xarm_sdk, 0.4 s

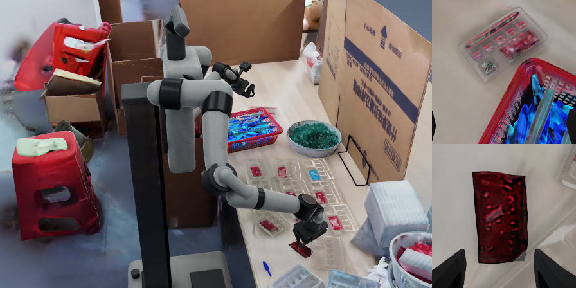R 413 -335 56, -8 17 -98, 89 46 1, 47. L 370 501 188, 54 46 -71, 65 -76 -1, 89. Base. Camera -71 -1483 1283, 13 82 -56, 99 -15 0
right.set_servo_cartesian([413.4, -334.6, 55.5, 179.5, -10.5, 117.4])
right.set_gripper_position(440)
left.set_servo_cartesian([369.7, 501.3, 187.9, -179.5, -45.1, 40.0])
left.set_gripper_position(841)
base.move(0.0, 0.0, 0.0)

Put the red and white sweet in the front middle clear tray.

right.set_servo_cartesian([412.3, -332.7, 46.5, 179.6, -10.7, 118.3])
right.set_gripper_position(450)
left.set_servo_cartesian([369.8, 501.4, 188.0, -179.4, -45.2, 39.9])
base.move(-0.2, 0.0, 0.0)
